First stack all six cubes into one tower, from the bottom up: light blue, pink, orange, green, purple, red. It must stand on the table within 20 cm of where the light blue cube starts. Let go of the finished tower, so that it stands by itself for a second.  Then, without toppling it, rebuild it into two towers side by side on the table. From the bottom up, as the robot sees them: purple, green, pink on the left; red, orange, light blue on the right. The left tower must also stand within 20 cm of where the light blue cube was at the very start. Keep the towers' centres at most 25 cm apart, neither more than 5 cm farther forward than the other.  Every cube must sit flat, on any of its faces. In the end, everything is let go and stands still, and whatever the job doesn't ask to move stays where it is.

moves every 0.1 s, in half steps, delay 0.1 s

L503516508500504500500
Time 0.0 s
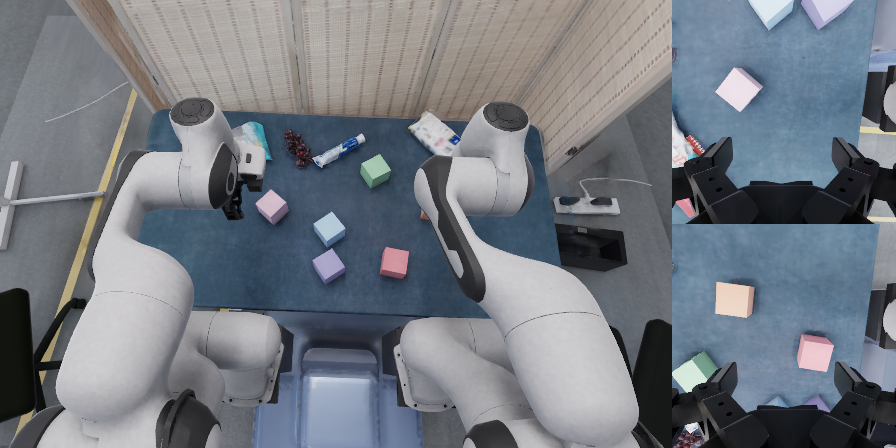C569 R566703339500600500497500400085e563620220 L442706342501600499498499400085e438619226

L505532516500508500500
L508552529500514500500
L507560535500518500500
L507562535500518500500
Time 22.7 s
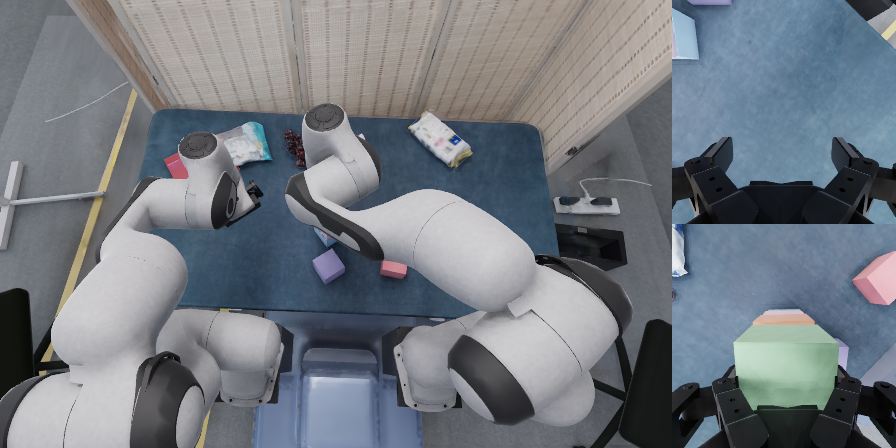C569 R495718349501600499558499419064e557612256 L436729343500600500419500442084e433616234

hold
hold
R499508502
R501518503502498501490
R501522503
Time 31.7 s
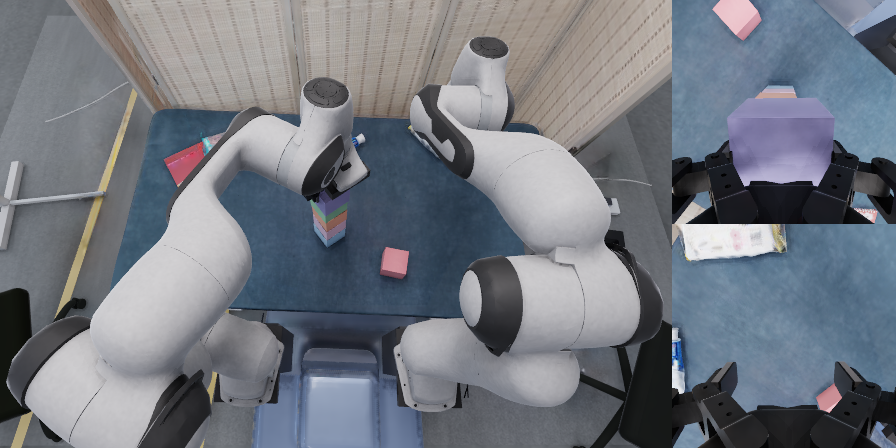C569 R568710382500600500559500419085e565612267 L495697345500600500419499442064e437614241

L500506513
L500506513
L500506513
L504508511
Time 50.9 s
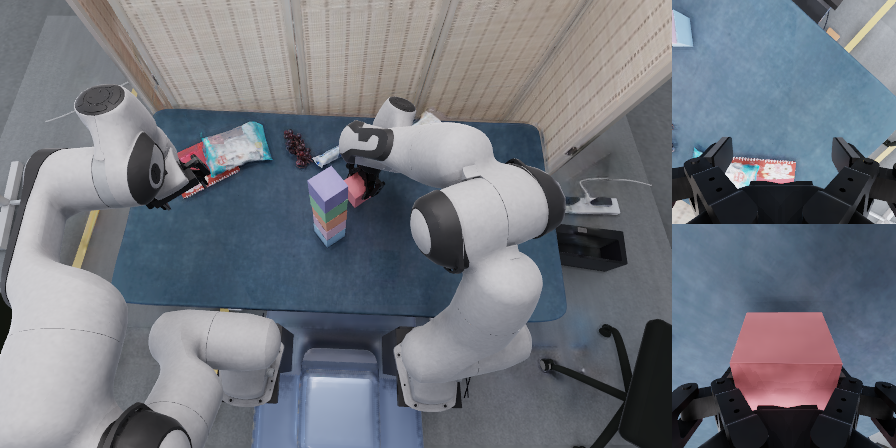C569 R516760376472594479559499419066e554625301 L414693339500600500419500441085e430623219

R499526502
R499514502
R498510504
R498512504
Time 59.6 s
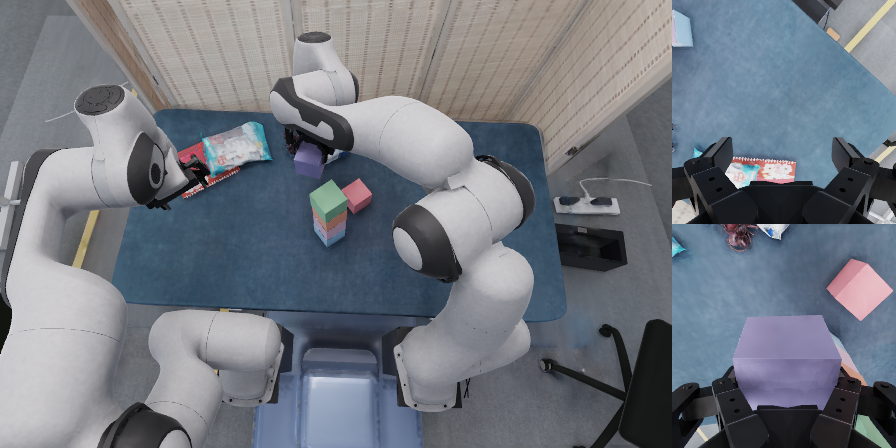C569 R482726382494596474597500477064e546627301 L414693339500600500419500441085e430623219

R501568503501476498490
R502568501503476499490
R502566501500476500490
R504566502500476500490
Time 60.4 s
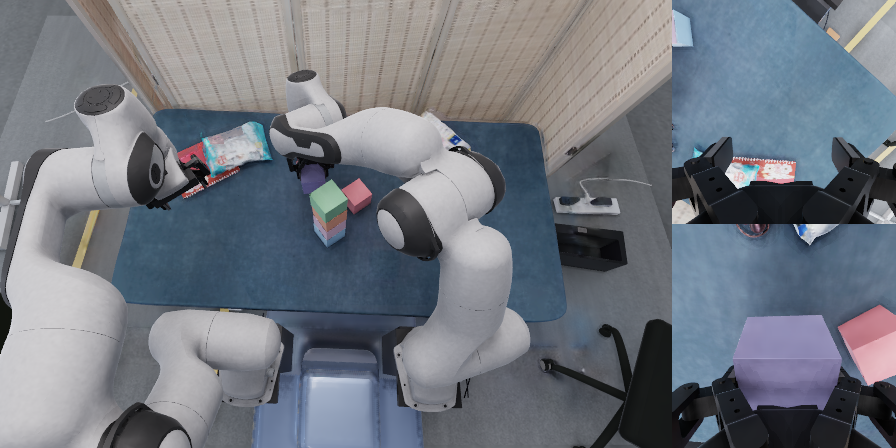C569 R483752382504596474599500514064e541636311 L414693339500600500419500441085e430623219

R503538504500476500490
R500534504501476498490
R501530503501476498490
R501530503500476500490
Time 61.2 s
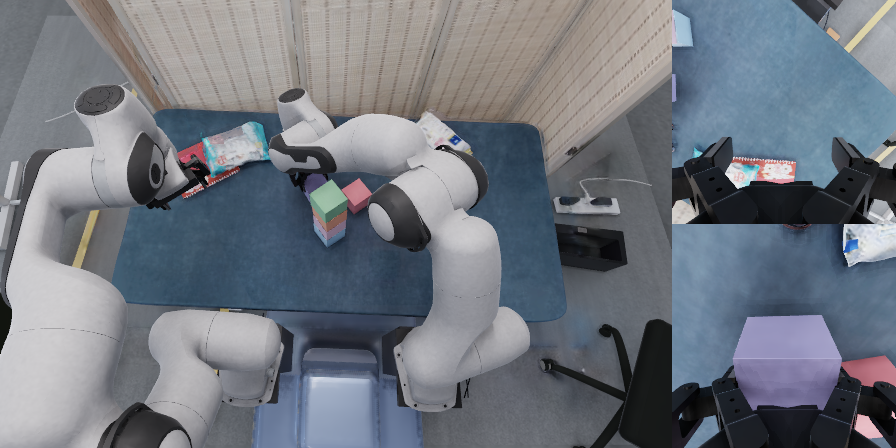C569 R483764382512596476588501547064e538642315 L414693339500600500419500441085e430623219

R503512504501486498490
R502512501501488498490
R497512501502490501490
R501512503502488501490
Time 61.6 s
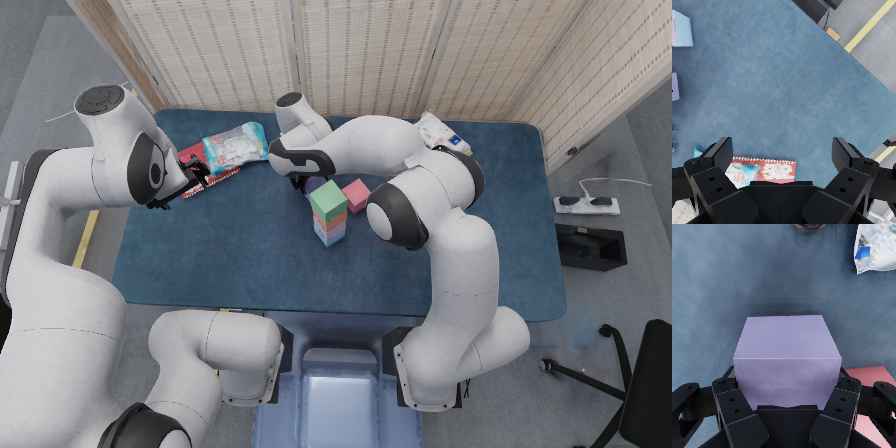C569 R483766382514596477584500555064e538643316 L414693339500600500419500441085e430623219

R504510502500492500490
R502512501
R499510502500496500490
R499508502
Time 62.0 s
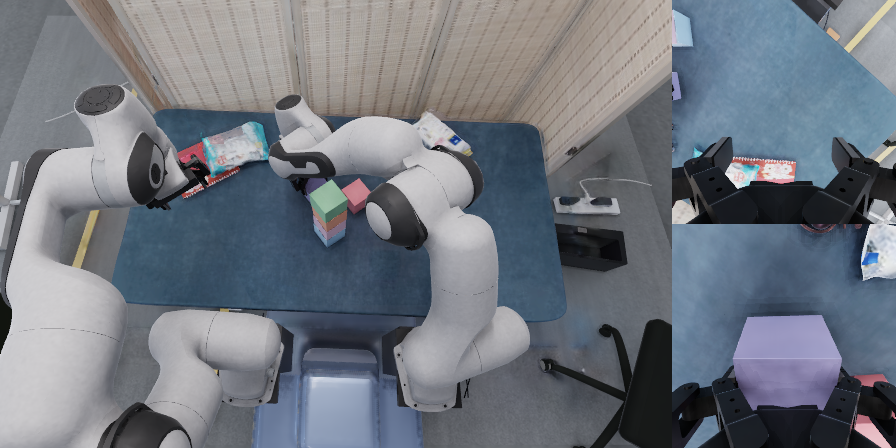C569 R483768382515596478581500558064e538644317 L414693339500600500419500441085e430623219

R501504503
hold
hold
hold
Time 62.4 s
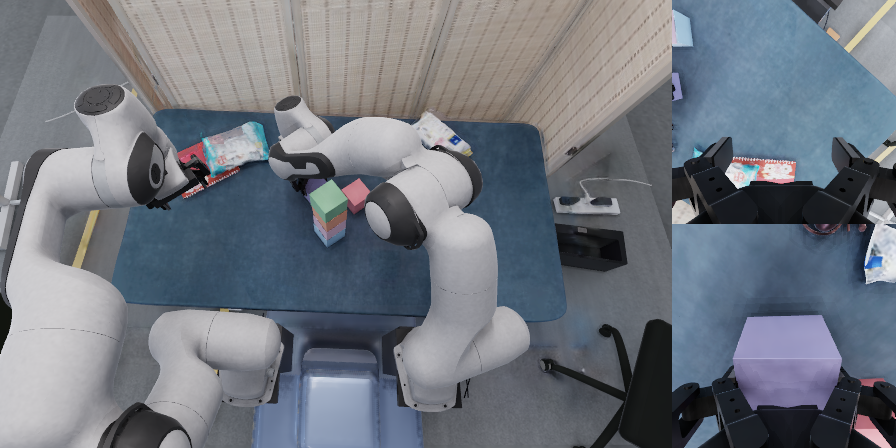C569 R483769383516596478581500559064e537645317 L414693339500600500419500441085e430623219

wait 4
R497510501
R496520500
R496524500
R497518501
R499506502501500498521
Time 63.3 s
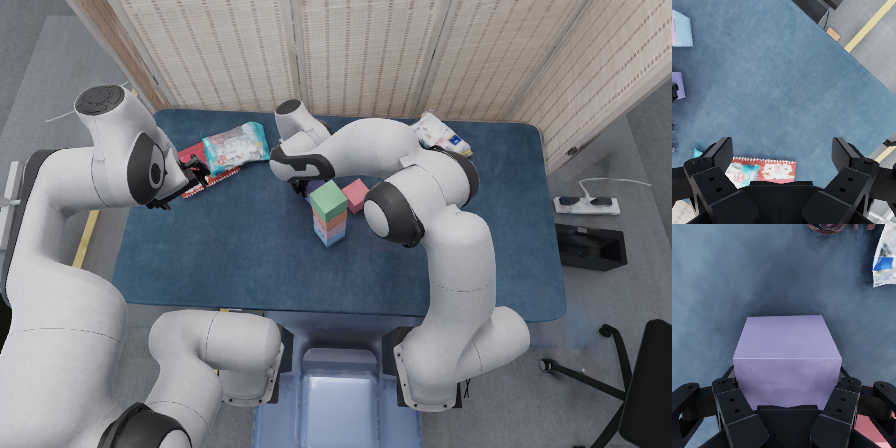C569 R483772382516596478581500559064e537646318 L414693339500600500419500441085e430623219

R499504502501500498521
R499502502500500500521
R500498500500500500515
R502480501500500500506
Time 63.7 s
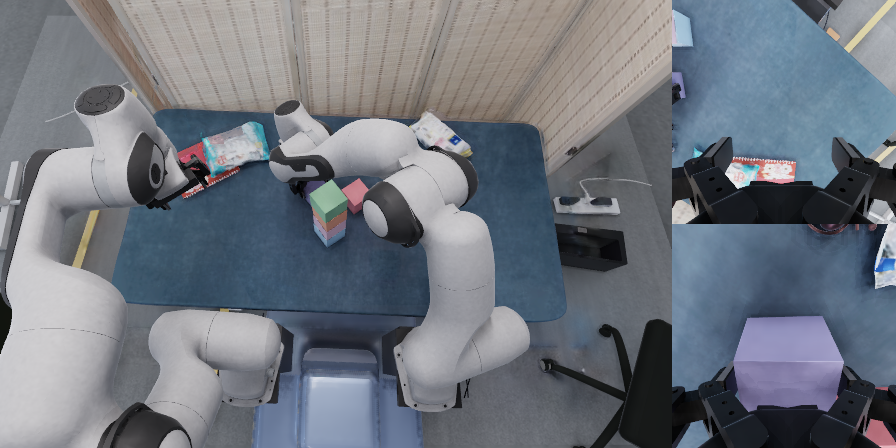C569 R483773383516596478581500559085e537646318 L414693339500600500419500441085e430623219

R501464498
R507440495500502500500
R512428490500504500500
R522426487504518502500
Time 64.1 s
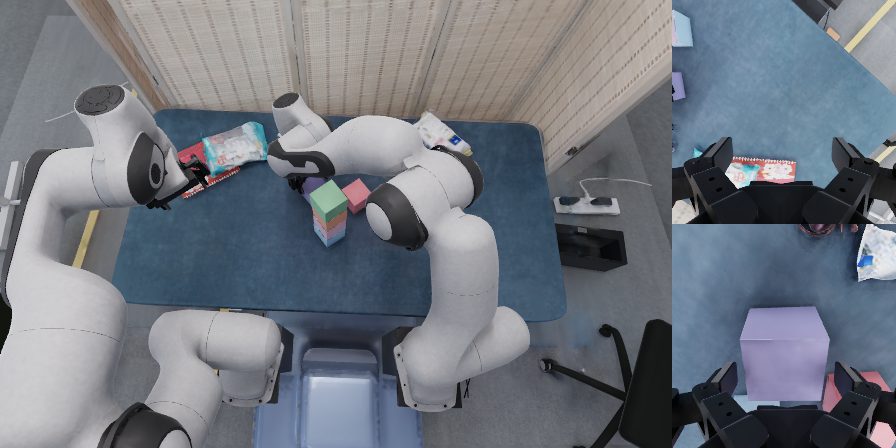C569 R484762382516596479582499558085e539641314 L414693339500600500419500441085e430623219

R524428483506532501500
R533434479506536501500
R533438479507534499500
R539442477507534499500
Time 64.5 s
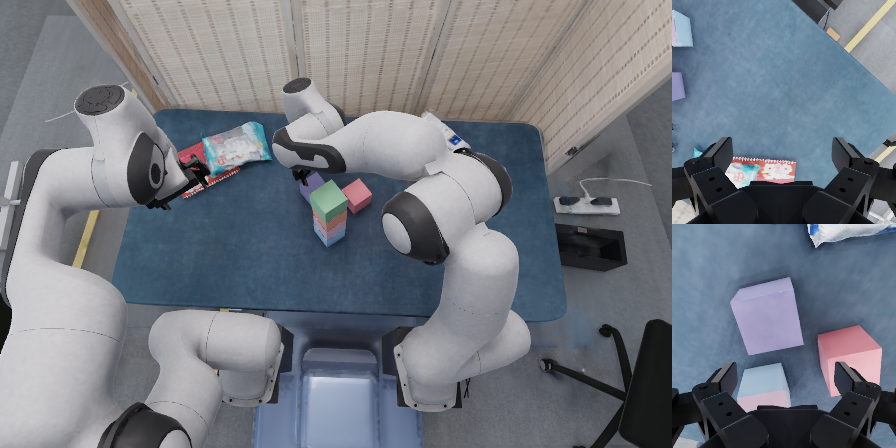C569 R490747379512597480594496535085e544630304 L414693339500600500419500441085e430623219

R542442474506534501500
R540442471506534501500
R538440470506534501500
R525440463507534499500
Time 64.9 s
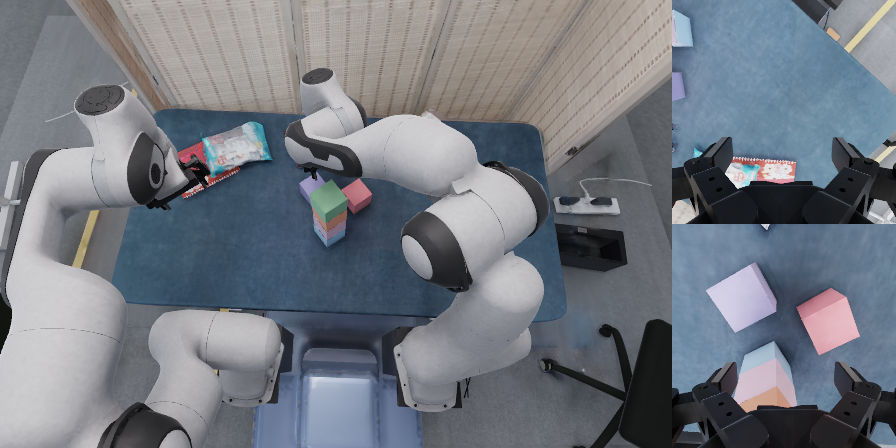C569 R499734374507598482599494509085e550621292 L414693339500600500419500441085e430623219

R520438461507536499500
R509438455506534501500
R503438454506534501500
R495442453507536499500
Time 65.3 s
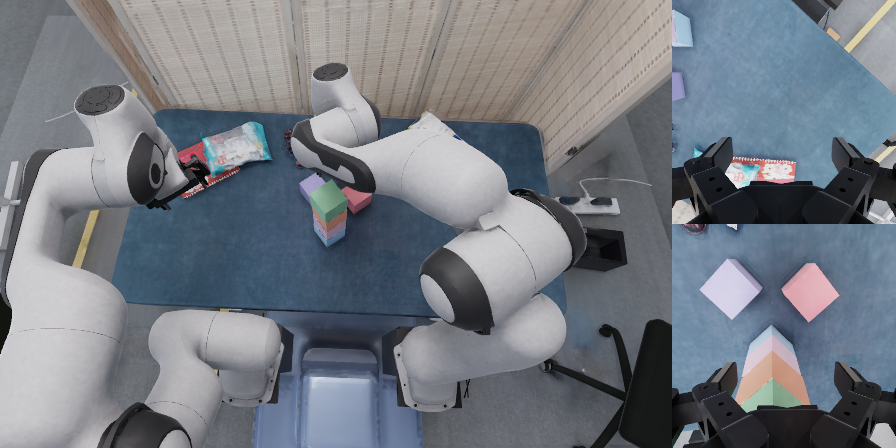C569 R501720366504599486598494482085e553615277 L414693339500600500419500441085e430623219

R487442451507534499500
R480446447506534501500
R480448447506534501500
R482466460506534501500
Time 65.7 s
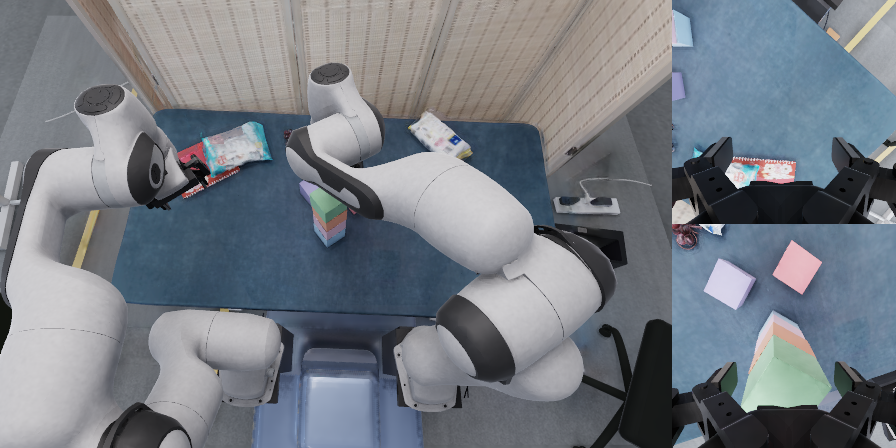C569 R498708356502600491590494456085e556612264 L414693339500600500419500441085e430623219

R488482471507534499500
R492496480506536501500
R490498479508536502500
R491504482508532502500
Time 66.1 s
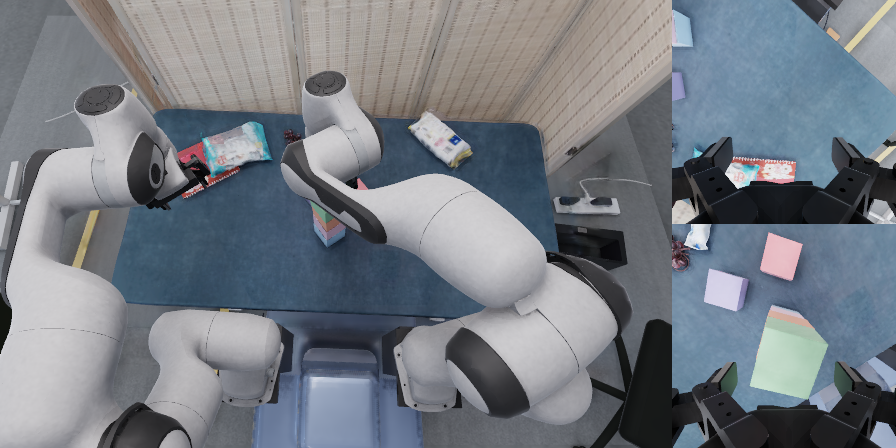C569 R496705351500600496575497434085e557612256 L414693339500600500419500441085e430623219

R496512487507526499500
R498512495503514499500
R498510499502512501500
R498510499504516502500
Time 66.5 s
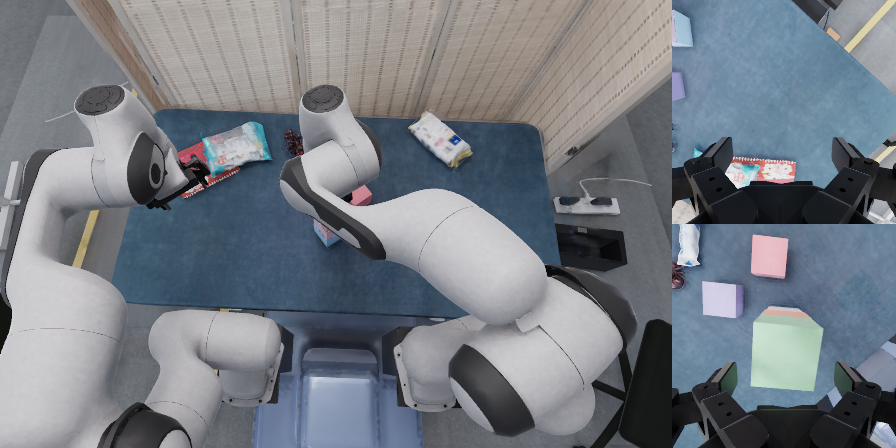C569 R495707349501600498564498424085e558612253 L414693339500600500419500441085e430623219

R498510499504510502500
R499510497502506501500
R500508500502506501500
R500508500
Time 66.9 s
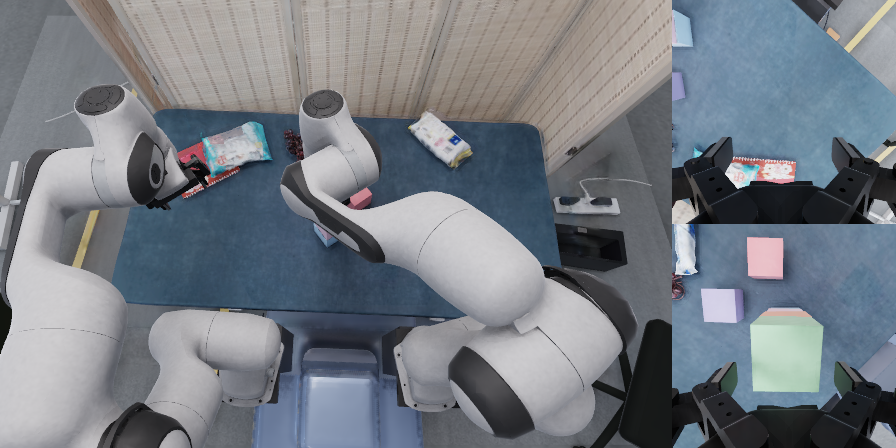C569 R495709349501600500559499420085e557612253 L414693339500600500419500441085e430623219

R500504500
hold
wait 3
R500518500
R502540501
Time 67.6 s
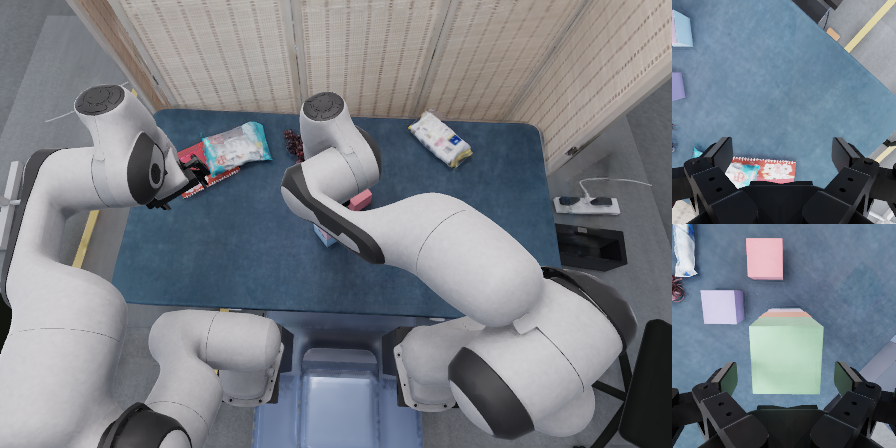C569 R495710349501600500559500419085e557612253 L414693339500600500419500441085e430623219

R500556500
R499554502
R499536502
R499524502
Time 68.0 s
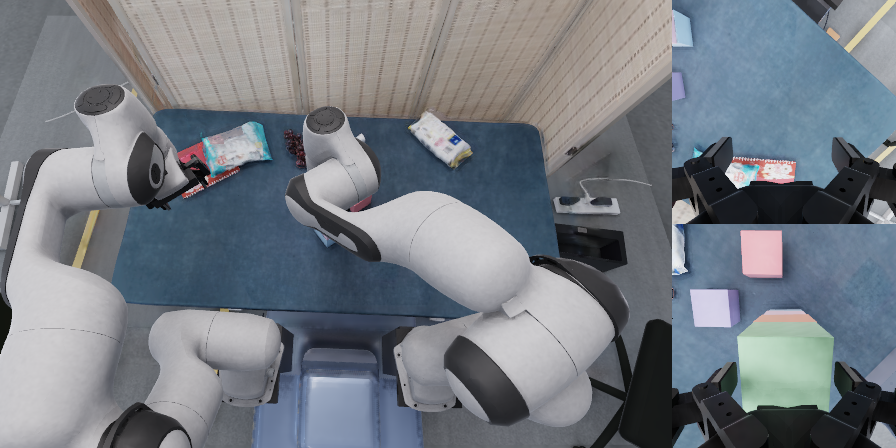C569 R495720349500600500559500419085e556612256 L414693339500600500419500441085e430623219

R499510502500500500460
R500502500500500500460
R500498500500500500460
R500496500500500500460
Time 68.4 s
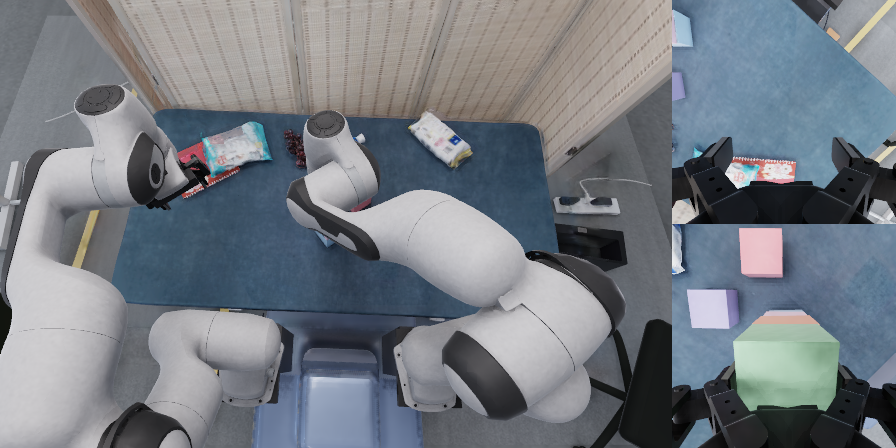C569 R495722349500600500559500419066e556612257 L414693339500600500419500441085e430623219

R498482504500500500460
R496468507500500500460
R489464530498500499460
R484470550
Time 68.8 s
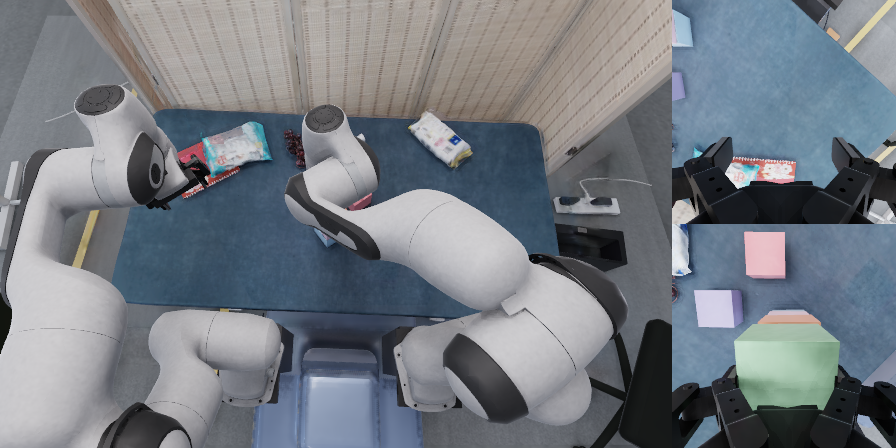C569 R494716351500600501559500419065e555612259 L414693339500600500419500441085e430623219

R476488569
R475500568
R475512562
R477516562
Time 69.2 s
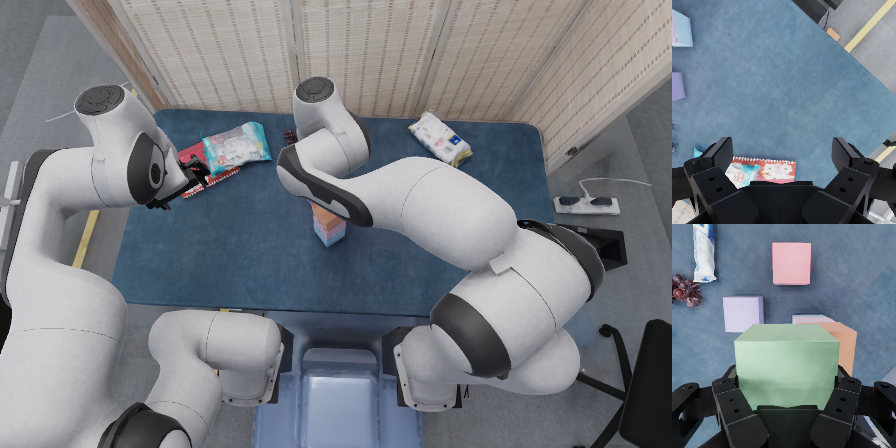C569 R489715365500600500559500419065e553614271 L414693339500600500419500441085e430623219

R479528559
R478538556
R482548545
R485552539
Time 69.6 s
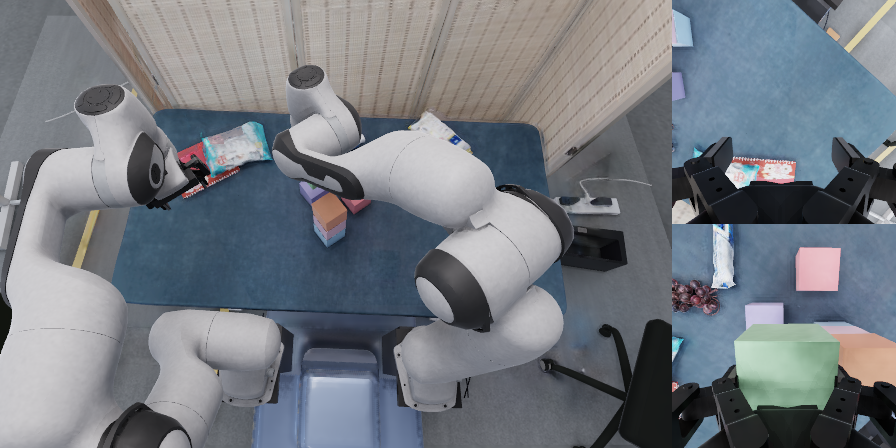C569 R485723376500600499559499419065e550618285 L414693339500600500419500441085e430623219

R489554530
R490552524
R494548517
R494542512
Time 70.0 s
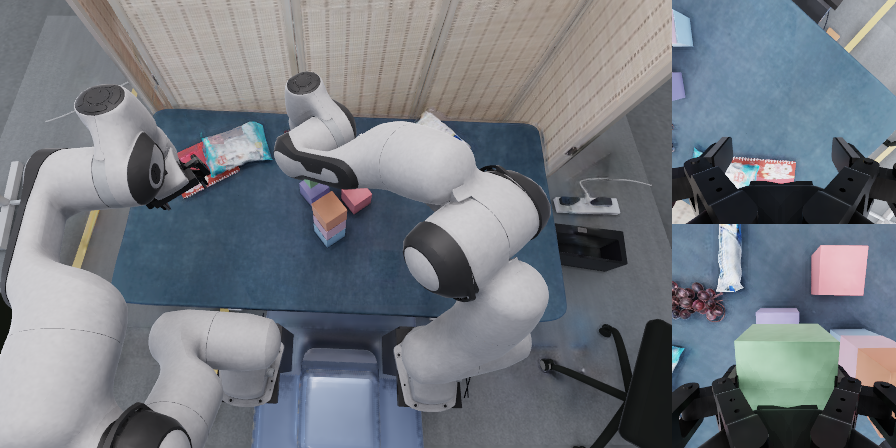C569 R483734381500600499559499419065e548622294 L414693339500600500419500441085e430623219

R495540509
R496536507
R499534506
R497530505
